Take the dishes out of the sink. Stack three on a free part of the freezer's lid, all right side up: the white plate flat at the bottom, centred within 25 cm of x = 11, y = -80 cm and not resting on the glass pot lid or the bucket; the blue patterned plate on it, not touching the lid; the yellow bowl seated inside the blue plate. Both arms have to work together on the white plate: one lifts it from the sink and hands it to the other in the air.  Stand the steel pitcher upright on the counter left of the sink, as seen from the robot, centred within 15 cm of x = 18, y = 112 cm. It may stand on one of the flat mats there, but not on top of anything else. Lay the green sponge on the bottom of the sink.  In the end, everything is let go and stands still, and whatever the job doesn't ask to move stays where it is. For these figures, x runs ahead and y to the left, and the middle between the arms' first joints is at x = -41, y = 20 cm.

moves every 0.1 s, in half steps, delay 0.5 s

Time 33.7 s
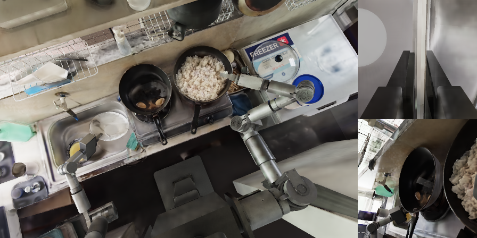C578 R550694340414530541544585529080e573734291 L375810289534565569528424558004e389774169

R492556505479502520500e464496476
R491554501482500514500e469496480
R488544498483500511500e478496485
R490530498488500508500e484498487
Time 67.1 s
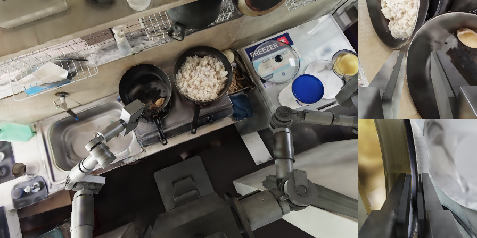C578 R720740352526557578483582446004e626724300 L467714310553558562462581456016e383724225

hold
R497520503500504500497
R493540506500508500497
R483564511499510502497e464568476
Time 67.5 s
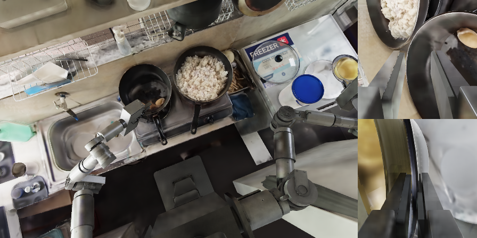C578 R722742351525558577482581445004e626724300 L467714310553558562462581456016e383724225

R480576514497512501497e457584466
R481584510494510498497
R479576511497508501497
R482562508497506501497
R489548506e484540475
R492534503e497538475
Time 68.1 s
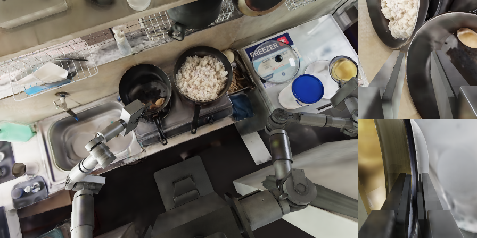C578 R721753353532558575477582447004e621731298 L467714310553558562462581456016e383724225

R497528497
R499514497
R500504500
hold
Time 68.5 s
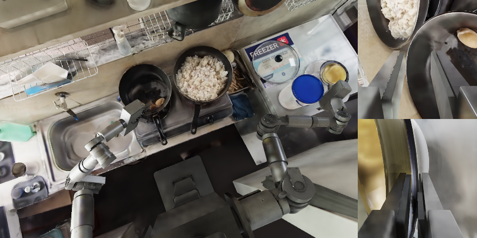C578 R718765355536558573474581448004e614740294 L467714310553558562462581456016e383724225

hold
R498500499499502502514
R498500499499502502514
R494490489500500500505
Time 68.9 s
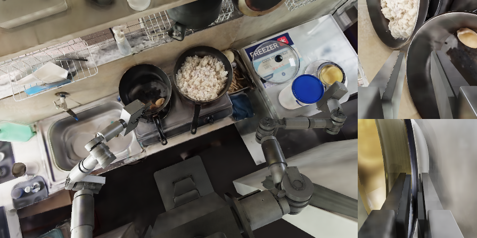C578 R718768355536559573475581447004e614743291 L467714310553558562462581456016e383724225

R488480476
R484470464
R482464459e496510494
R486448465e503502497
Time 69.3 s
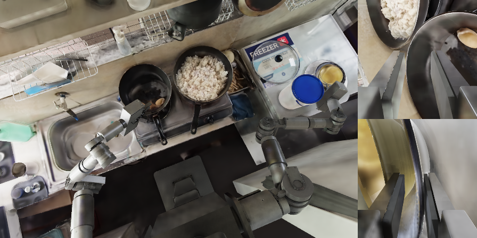C578 R718768355536559572474581447017e613743292 L467714310553558562462581456016e383724225

R490440470
R495438479
R497442486
R498468493
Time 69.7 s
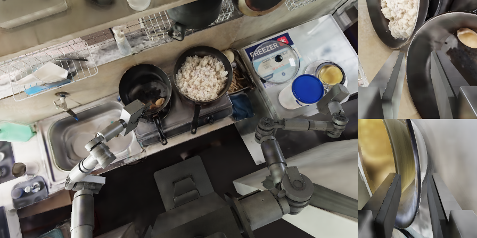C578 R714762348536559573474581447017e613743292 L467714310553558562462581456016e383724225

R501490498e506506496
Re505508493
hold
hold
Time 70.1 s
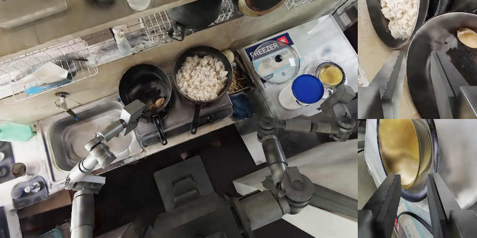C578 R712750344535559572475581446017e614742292 L467714310553558562462581456016e383724225

hold
hold
hold
hold
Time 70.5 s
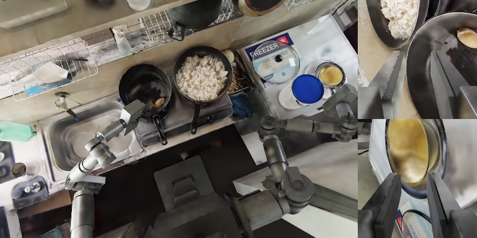C578 R712749344536559572474581447017e615742293 L467714310553558562462581456016e383724225

hold
hold
hold
hold
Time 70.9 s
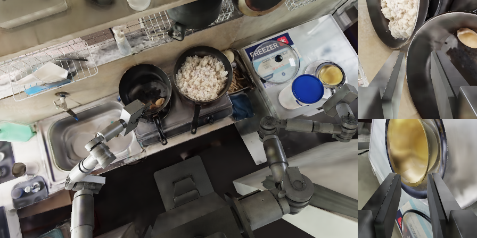C578 R712749344536559572474581447017e615742293 L467714310553558562462581456016e383724225

hold
hold
hold
hold
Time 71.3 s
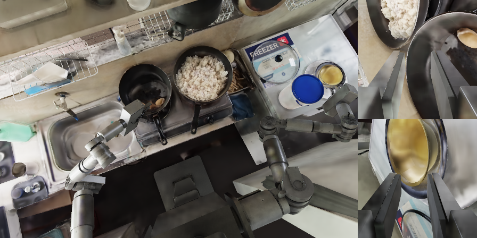C578 R712749344536559572474581447017e615742293 L467714310553558562462581456016e383724225

done
